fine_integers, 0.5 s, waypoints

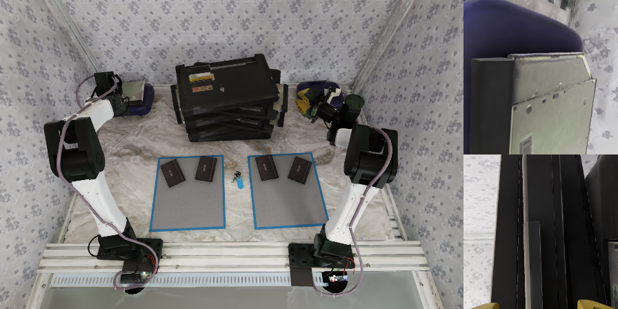R 507 -253 186, 62 79 -2, -3 0 -100, 32. L 538 444 124, 69 33 -65, 61 22 76, 66. Camera -121 -32 853, 50 2 -87, 3 -100 -1
50741,-25286,18569,-15134,5437,-4962,3239,53847,44431,12384,14194,20876,10088,6558

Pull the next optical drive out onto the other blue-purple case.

50742,-25286,18608,-15168,5543,-5082,3285,48108,39621,13319,14627,20383,9519,5614
